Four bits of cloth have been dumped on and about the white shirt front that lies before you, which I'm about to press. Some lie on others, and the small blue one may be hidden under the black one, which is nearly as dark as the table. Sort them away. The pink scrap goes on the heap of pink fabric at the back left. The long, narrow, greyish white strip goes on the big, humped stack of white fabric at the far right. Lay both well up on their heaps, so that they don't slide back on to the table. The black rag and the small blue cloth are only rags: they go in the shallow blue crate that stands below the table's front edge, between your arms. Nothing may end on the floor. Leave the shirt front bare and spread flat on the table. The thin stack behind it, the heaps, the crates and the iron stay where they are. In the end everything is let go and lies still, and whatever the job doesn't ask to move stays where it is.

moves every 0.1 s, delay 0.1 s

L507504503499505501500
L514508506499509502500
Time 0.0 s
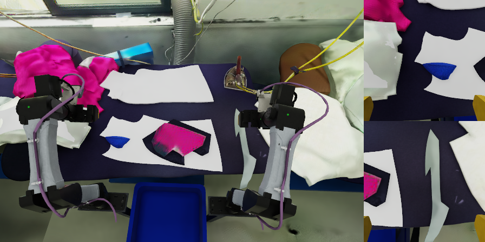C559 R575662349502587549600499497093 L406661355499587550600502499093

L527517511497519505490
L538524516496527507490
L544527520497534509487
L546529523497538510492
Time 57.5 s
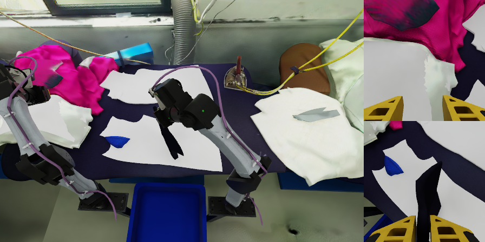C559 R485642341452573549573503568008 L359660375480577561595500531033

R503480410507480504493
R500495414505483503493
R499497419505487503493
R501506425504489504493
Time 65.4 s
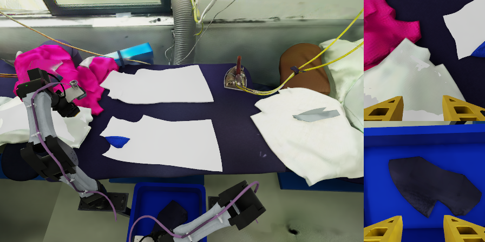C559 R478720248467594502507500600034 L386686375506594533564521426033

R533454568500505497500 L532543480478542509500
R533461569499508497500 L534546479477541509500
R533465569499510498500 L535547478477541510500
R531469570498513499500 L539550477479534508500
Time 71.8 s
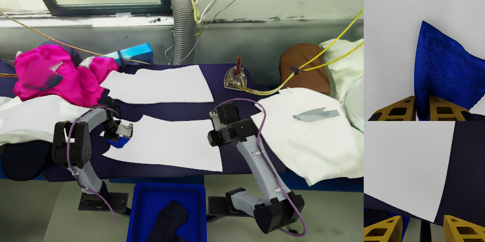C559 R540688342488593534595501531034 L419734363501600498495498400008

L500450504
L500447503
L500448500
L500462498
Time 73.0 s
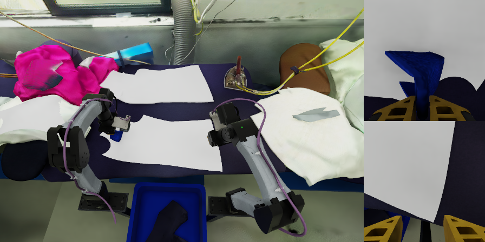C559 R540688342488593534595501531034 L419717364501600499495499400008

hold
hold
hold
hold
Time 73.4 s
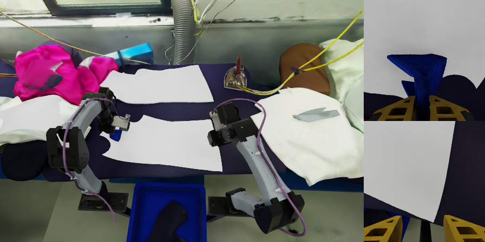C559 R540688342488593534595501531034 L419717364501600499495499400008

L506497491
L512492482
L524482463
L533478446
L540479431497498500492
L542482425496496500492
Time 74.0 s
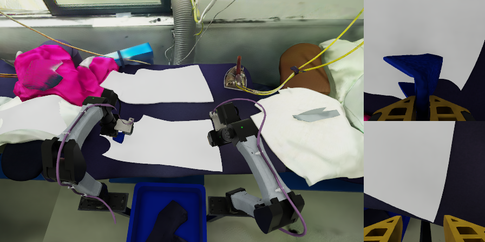C559 R540688342488593534595501531034 L429708353502600504490504401008

L543491421494495501492
L542498421494493501492
L541505421494491502492
L539508422494489502492
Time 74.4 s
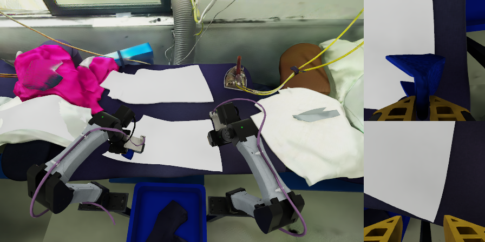C559 R540688342488593534595501531034 L446703328504600503484504401008

L539508424495488503492
L539509426496486503492
L540514428497485503492
L539519431498484503492
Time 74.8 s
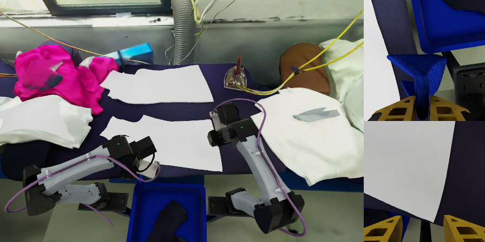C559 R540688342488593534595501531034 L461703302503600500480501402008

L537539441499484503492
L539556450500484501492
L533575466500485498492
L529586478500487496492
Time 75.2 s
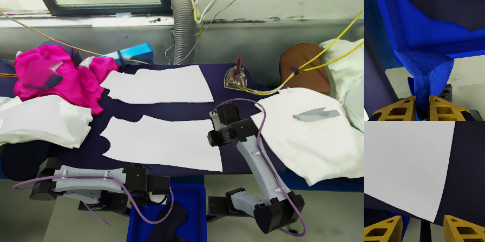C559 R540688342488593534595501531034 L467719283493600500487499401008

L526591487500490493492
L527592489500493491492
L529589489500495489492
L529586489499496489492
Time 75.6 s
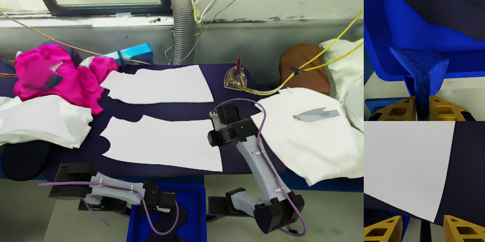C559 R540688342488593534595501531034 L468744280490600501492500400008

L529577489499497488492
L528571488499497488492
L525563487499498489492
L522559487499498490492
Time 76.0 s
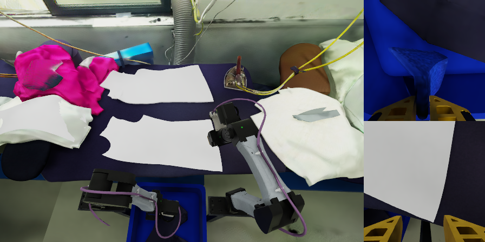C559 R540688342488593534595501531034 L473769277493600501493500400008

L519553488499498492492
L519548489499497492492
L520532491499497491492
L517519494499498492492
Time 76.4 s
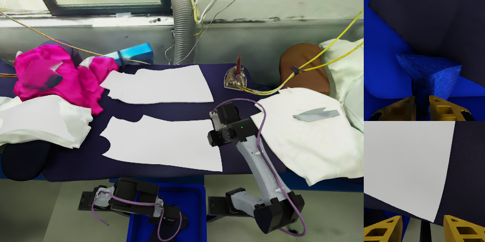C559 R540688342488593534595501531034 L475781275495600501493500400008

L511509496499498494492
L507507497499498496492
L503507498499498497492
L502508498
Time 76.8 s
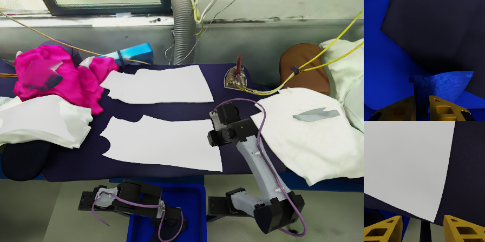C559 R540688342488593534595501531034 L478781274499600500494500400008

L500507498
L498505499
L498502499
L498501499
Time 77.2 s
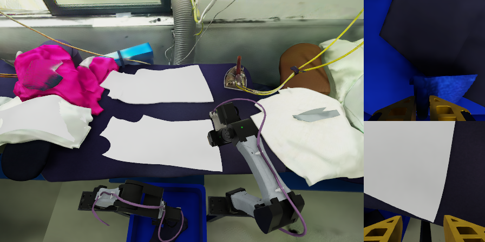C559 R540688342488593534595501531034 L479783274501600500495500400008

L496501500
L494501500
L495501500
L495501501
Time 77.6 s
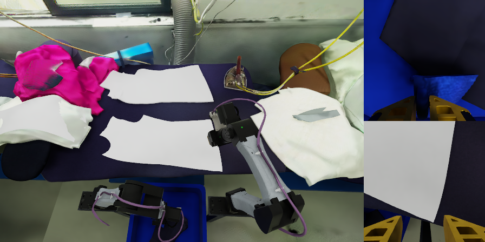C559 R540688342488593534595501531034 L478783274501600500495500400008

L496501501
L497500501
L498500500
hold
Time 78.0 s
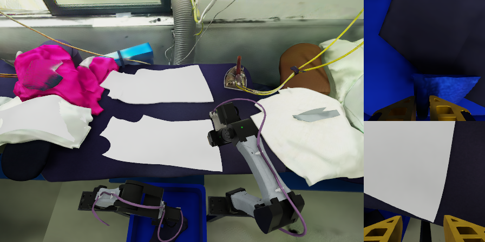C559 R540688342488593534595501531034 L478783274501600500495500400008

hold
L499500500501500501526
L499500500501500501526
L499500500500500501520
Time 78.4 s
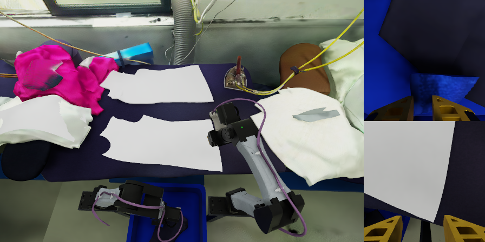C559 R540688342488593534595501531034 L478783274501600500495500400033

hold
hold
hold
hold
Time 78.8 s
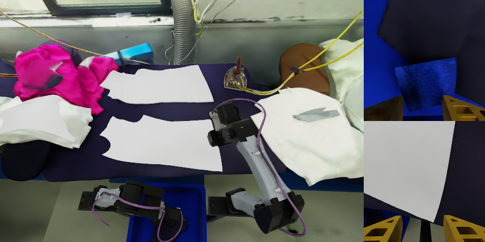C559 R540688342488593534595501531034 L477783274500600500495500400033

hold
hold
L502499501
L502499500
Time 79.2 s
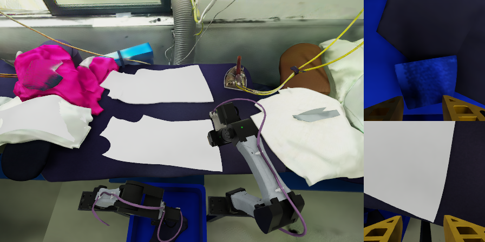C559 R540688342488593534595501531034 L477783274499600500495500400033

L503499500
L503499500
L503499500
L503499500
L502499500
hold
L501489500
L501479500
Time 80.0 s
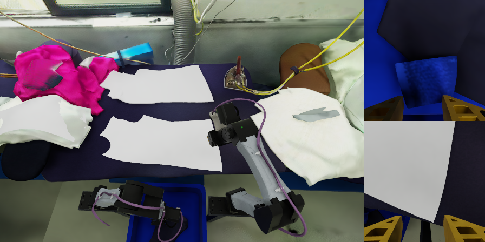C559 R540688342488593534595501531034 L477783274499600500495500400033

L502458500
L502441500
L497428501
L488424502501500503500
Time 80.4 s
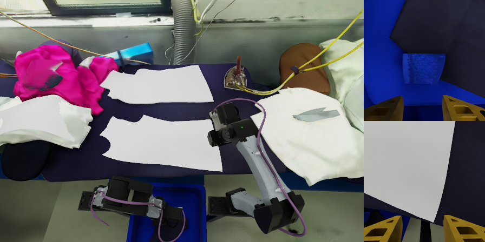C559 R540688342488593534595501531034 L482764273506600499495499400033

L483424503501500506500
L484422502501500507500
L486421503501500506500
L484420505502499506500
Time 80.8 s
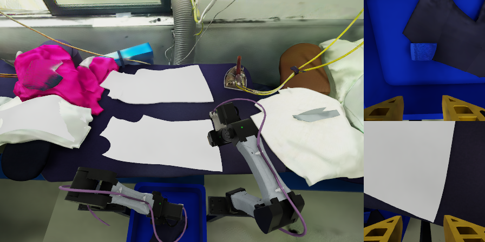C559 R540688342488593534595501531034 L482738273506600499495499400033

L482424518502494504500
L481428530502489501500
L481440550503480497500
L482450562504475493500
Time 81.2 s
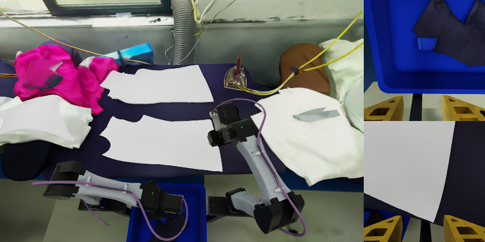C559 R540688342488593534595501531034 L481718280510600499505499400033

L486463568505472490500
L490470569506472487500
L497476558506477487500
L501479549506482488500
